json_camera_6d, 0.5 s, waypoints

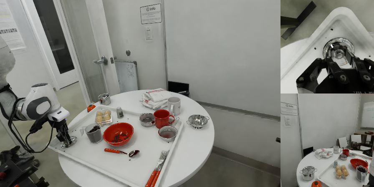R -407 259 862, 16 88 44, -27 -40 88, 40. Camera 583, -13 -89 -44
{"arm": {"position": [-0.407, 0.259, 0.862], "rotation": [-0.950, 0.258, -0.173, -0.267, -0.395, 0.879], "gripper": 0.040}}

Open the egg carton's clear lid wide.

{"arm": {"position": [-0.389, 0.151, 0.831], "rotation": [-0.951, 0.262, -0.165, -0.264, -0.409, 0.873], "gripper": 0.040}}
